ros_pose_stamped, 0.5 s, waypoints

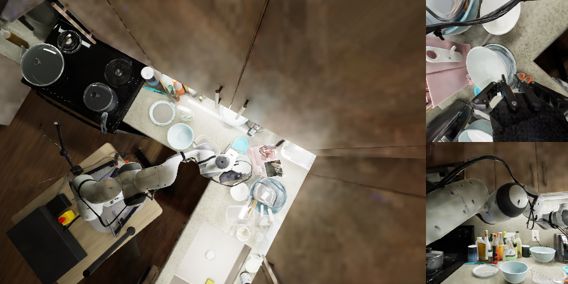R 724 -400 278, 7 -21 -98, -87 46 -16, 29. Camera 692 -266 1555, 4 4 -100, 76 -65 0
pose: {position: {x: 0.7239, y: -0.3998, z: 0.2784}, orientation: {x: 0.506, y: -0.855, z: 0.108, w: 0.022}}
gripper: {position: 0.0287}

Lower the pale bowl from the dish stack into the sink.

pose: {position: {x: 0.7243, y: -0.4051, z: 0.2928}, orientation: {x: 0.498, y: -0.858, z: 0.124, w: 0.026}}
gripper: {position: 0.0005}
